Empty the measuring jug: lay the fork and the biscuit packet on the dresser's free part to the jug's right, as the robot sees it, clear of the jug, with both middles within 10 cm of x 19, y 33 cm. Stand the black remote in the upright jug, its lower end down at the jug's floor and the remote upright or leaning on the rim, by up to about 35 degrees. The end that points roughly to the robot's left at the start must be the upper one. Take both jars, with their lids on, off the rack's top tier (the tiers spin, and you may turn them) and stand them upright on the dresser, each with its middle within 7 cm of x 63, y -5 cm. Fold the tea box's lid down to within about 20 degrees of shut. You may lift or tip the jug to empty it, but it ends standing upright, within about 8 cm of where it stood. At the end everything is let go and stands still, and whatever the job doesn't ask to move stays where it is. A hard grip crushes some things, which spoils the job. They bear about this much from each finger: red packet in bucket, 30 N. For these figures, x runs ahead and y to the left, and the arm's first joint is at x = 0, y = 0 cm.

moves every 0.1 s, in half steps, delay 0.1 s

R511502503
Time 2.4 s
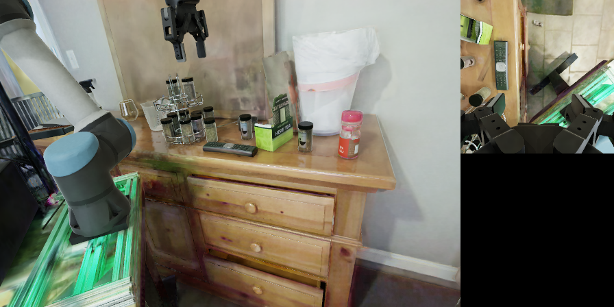C526 R477510399500600498460498409085

R542506510502506501500
R584516520505512505500
R624532532510518508500
R655554547511522510500
R672576559511524512500
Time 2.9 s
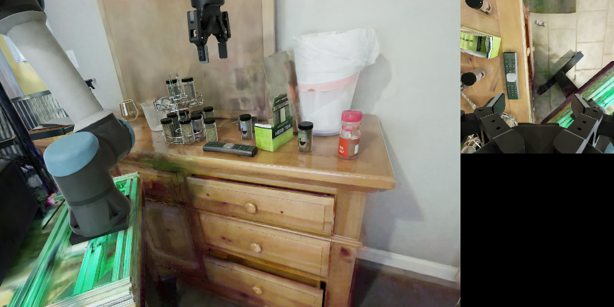C526 R497514404496600503451501413085

R677598570510526514500
R670614574510526516500
R652624577510524514500
R626622571507520513500
R592604559505516511500
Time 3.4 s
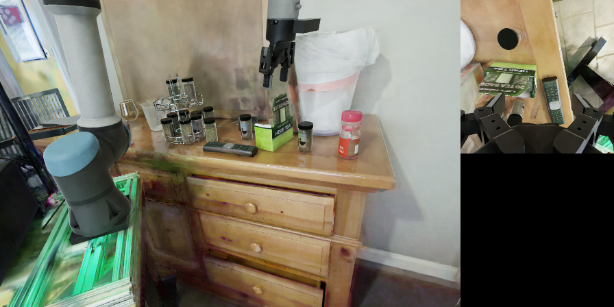C526 R531536419488599512436501423085

R556570539502510508500
R521532519501506504500
R504510507
hold
hold
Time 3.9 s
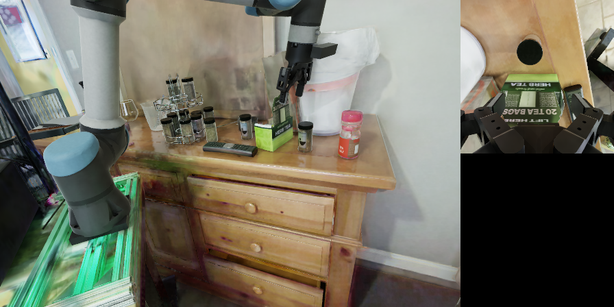C526 R541548425485598514431500428085

hold
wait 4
R493504506500500500460
R486504510500500498460
R481506515497500497460
R479504516497500497466
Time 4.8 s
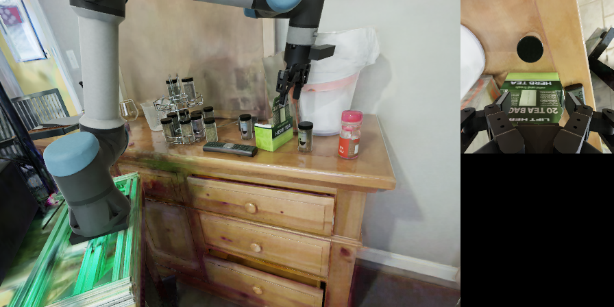C526 R539549426485598514431500428062

R478504518497500497481
R477502516497500497491
R477502516
R479502516497500497500
R477504516
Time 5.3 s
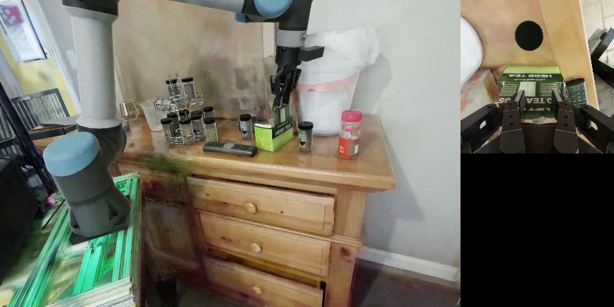C526 R535550430488599512431500428035

R479504516497500495500
R479506514495500495500
R479506516495500495500
R479508516495500495500
R479510516497500495500
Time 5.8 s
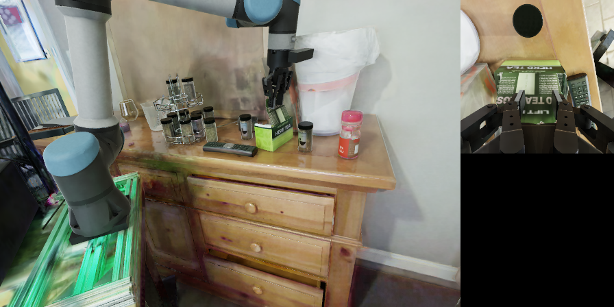C526 R530551434490599509431500428035

R481512513495500495500
R481512513495500495500
R483512513495504495500
R483514513495506495500
R485514512495510495500
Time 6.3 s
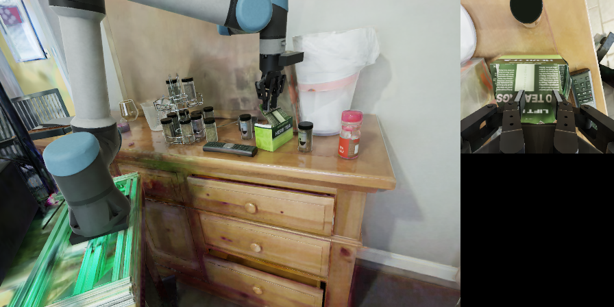C526 R526555438494600505429500429035

R486514510495512495500
R488514509497516495500
R489514507497518495500
R489514507495520495500
R491514504495522497500
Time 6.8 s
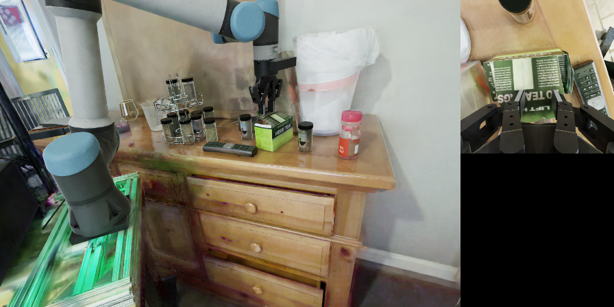C526 R524558440498600503422500437035

R491514504495520497500
R493516504497520497500
R494502501498524499500
R498488499498532500500
R496476493498540500500
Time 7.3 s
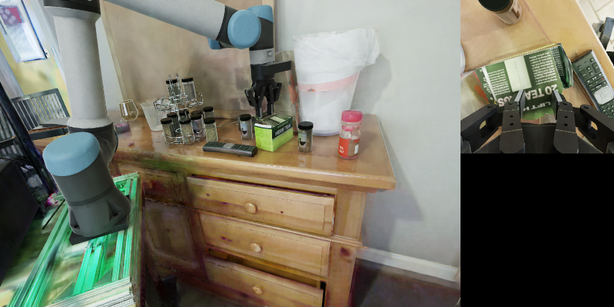C526 R523560442499600500411500454035

R495474489500544498500
R494474485500544498500
R493478481500544500500
R493478479500544500500
R493478479500546500500
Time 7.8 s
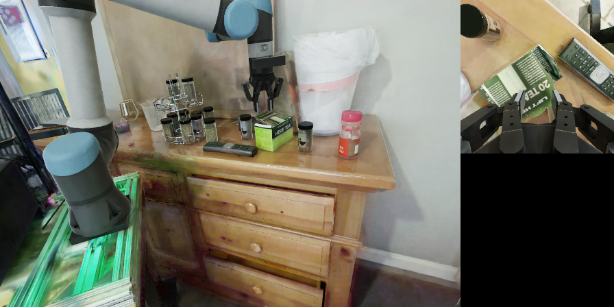C526 R521556439500600500401500483035

R493478479500546500500
R493478479500546500500
R496484484500528498500
R498492490500512498500
R499498494
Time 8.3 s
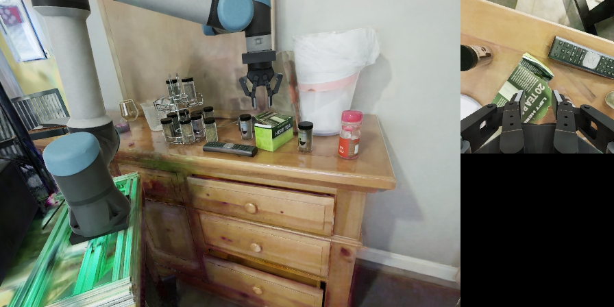C526 R520552436500600500401500513035

R499498496
R499498496
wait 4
R498500507
R492498525
R483496554500504498500
R472494584501506498500
R458492612501508496500
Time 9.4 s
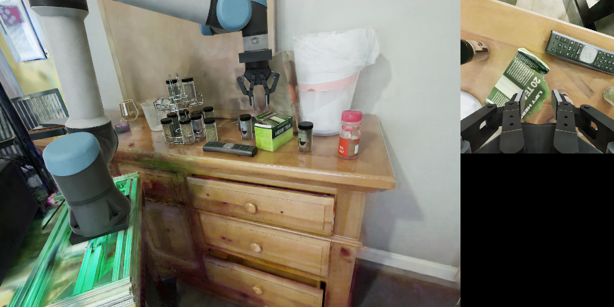C526 R518551441501600500401501515035

R444488634503510495500
R426486653502512493500
R408486666504512493500
R390484675504512493500
R371484675507512494500
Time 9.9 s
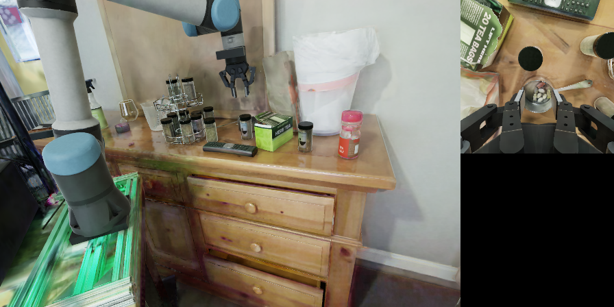C526 R502548473505600502403505524035

R353482674509514494500
R334482666511514495500
R321482655511514495500
R311482641512514497500
R307484626512514499500
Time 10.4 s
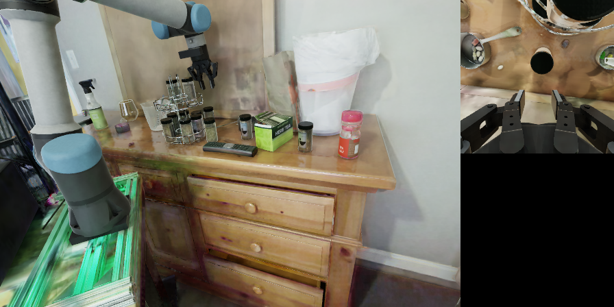C526 R466544510510599508406507535035

R309484609511512501500
R316486588511510501500
R328486571511510501500
R347488554509508502500
R372490541507506502500
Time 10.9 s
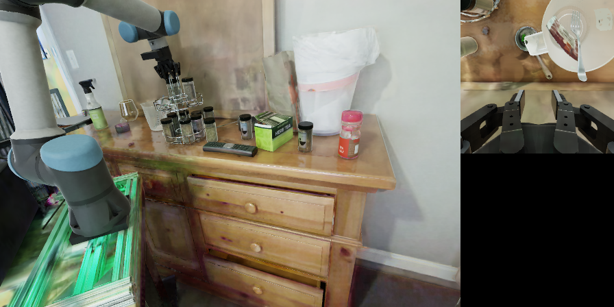C526 R421541532510598516410502544035

R404492529505504503500
R440496517
R471498509
R491500504
R497500505
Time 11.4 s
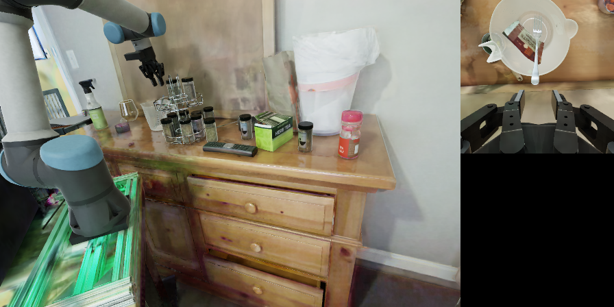C526 R409539535510598518411500546035

R497500505
R497500505
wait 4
R502508500500502500500
R504516501
R506522500500504500500
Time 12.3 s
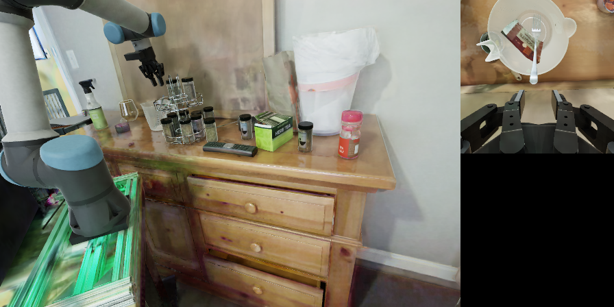C526 R409540535510598518411500546035

R508524500
R510526499500506500500
R512528499
R510528499
R510530498
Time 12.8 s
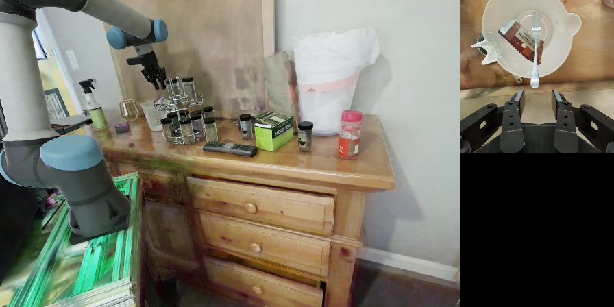C526 R410545536510598518413500549035

R508530498500502500500
R508530498
R506528499
R504526499
R503518497
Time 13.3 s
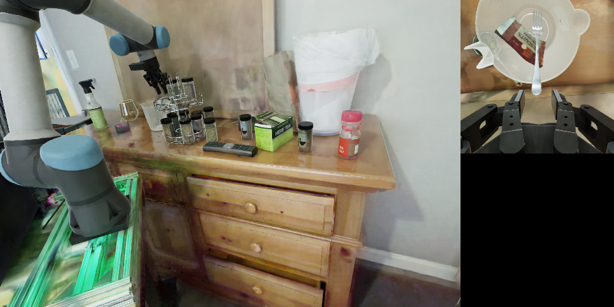C526 R410550536510598518413500549035

R503514497
R503512497
R503510497
R503508497
R503504497500502500464
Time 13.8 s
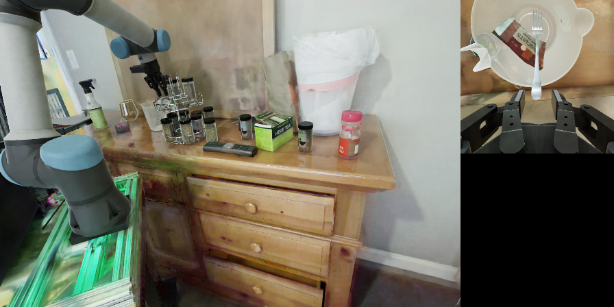C526 R410553536510598518413500549035

R503504497500502500464
R503502497500502500465
R503502497500500500479
R502492500500500500489
R502484500500500500489
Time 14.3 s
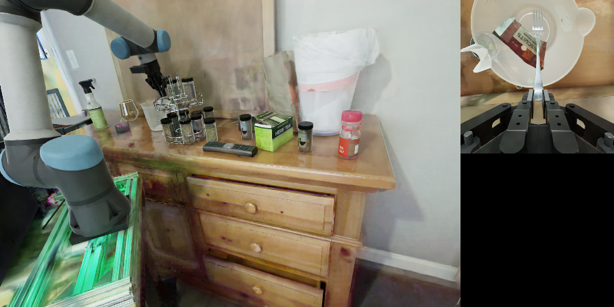C526 R411553536510598518413500550011

R502474500500500500489
R502468500
R500464500
R500464500
R500476502
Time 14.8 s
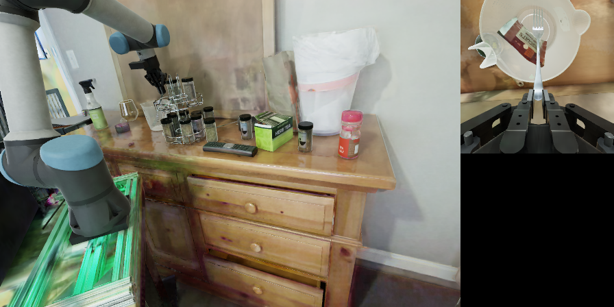C526 R411548535510598518413500550011

R500484502
R500492502
R500492502
R500494502
R500494502
R500496500
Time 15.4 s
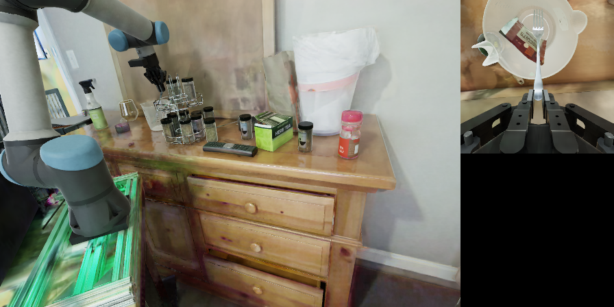C526 R411546536510598518413500550011

R500496500
hold
hold
hold
R501466506
R505392511
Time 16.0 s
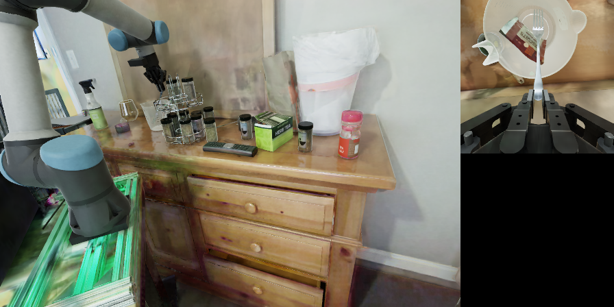C526 R411545536510598518413500550011

R505322511
R502330501
R501410498
R501476498
hold
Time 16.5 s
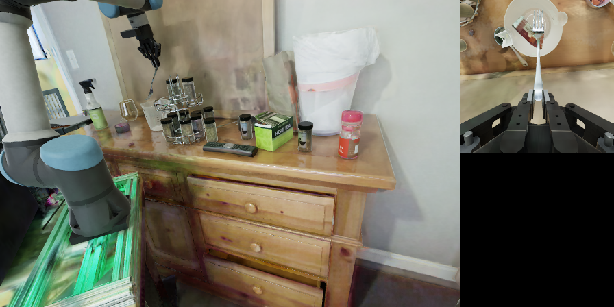C526 R412518537510598518413500550011

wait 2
R514496484498506500490
R552482443497522503490
R599462380496546507490
R631448312493570512490
R636446257491588515490
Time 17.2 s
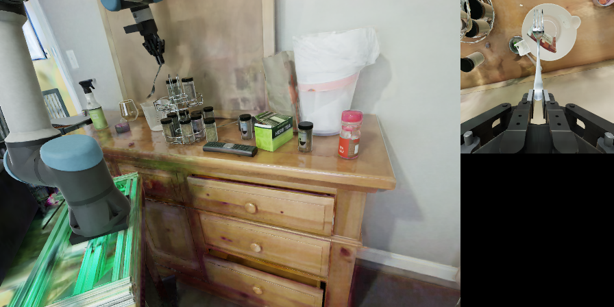C526 R426513519510599513428498569011

R614454219491600515490
R576472202491608515490
R530490207492610517490
R488510235492608517490
R458526278493598514490
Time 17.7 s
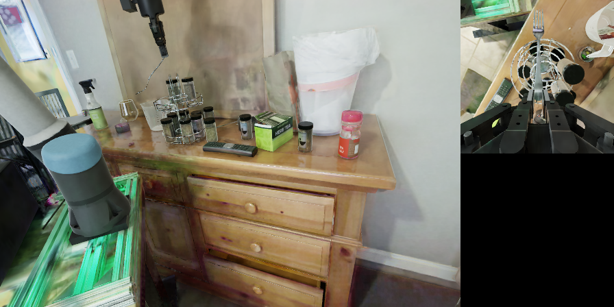C526 R442506460504600501494499600011

R443536327495584512490
R445534380496566509490
R459526430498542507490
R480514472499518504490
R496506493
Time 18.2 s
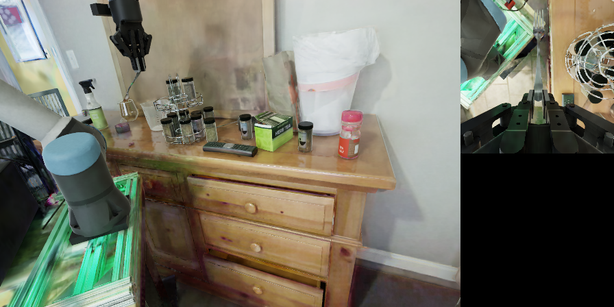C526 R432512428496600498547504588011

hold
hold
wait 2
R515532509502502508490
R551608528509502527490
R583706543521506550490
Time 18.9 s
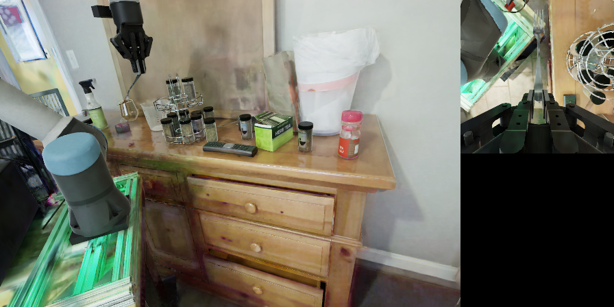C526 R435519430490600499548505588011

R586774538535510565490
R555782523546518567490
R518736512547520554490
R498654507536518534490
R494568501518508514490
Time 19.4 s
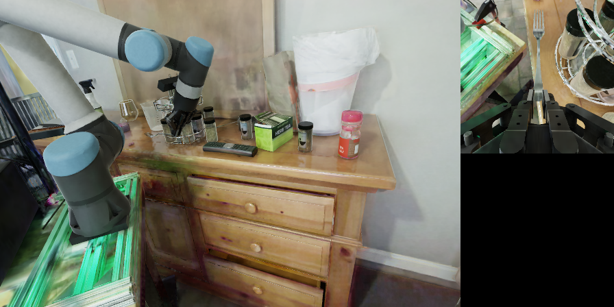C526 R446570435452583529555502584011

R500516500
hold
hold
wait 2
R501506506
R502512510
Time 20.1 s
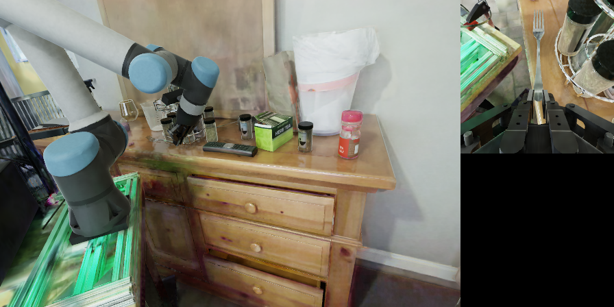C526 R445575436450580534557500582011

R504520516500498500490
R502520516
R502520514500496500490
R501518512
R500518508
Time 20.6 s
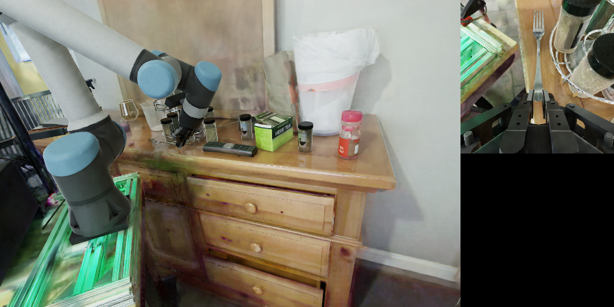C526 R446579438450580534555500583011

R500514506
R497512503
R497512503
R496508501
R498504500
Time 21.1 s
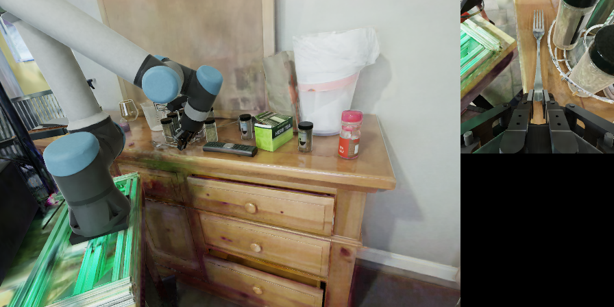C526 R447582439450580533555500583011

R496502501500498500515
R498502500500500500515
R498500500500500500515
R498500500500500500508
R500494500
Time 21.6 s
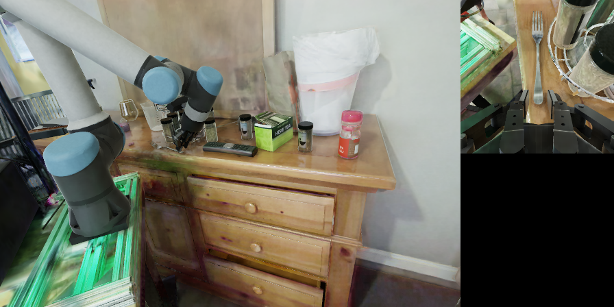C526 R447582439450580533555500584026

R503488497
R507480494
R508478492
R508476490
R505478488
